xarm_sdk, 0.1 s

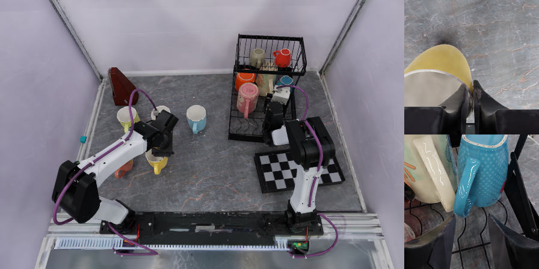R 503 -298 84, 93 -33 -16, -33 -94 1, 42. L 248 165 103, 36 1 -93, -1 -100 -1, 7. Camera -154 -20 965, 49 5 -87, 1 -100 -5
right.set_servo_cartesian([503.3, -297.9, 84.3, 176.6, -80.8, -16.2])
right.set_gripper_position(408)
left.set_servo_cartesian([248.4, 164.6, 102.6, -179.5, -21.1, -0.5])
left.set_gripper_position(66)

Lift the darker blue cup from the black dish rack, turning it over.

right.set_servo_cartesian([509.1, -298.0, 84.0, 176.7, -80.8, -16.0])
right.set_gripper_position(396)
left.set_gripper_position(0)
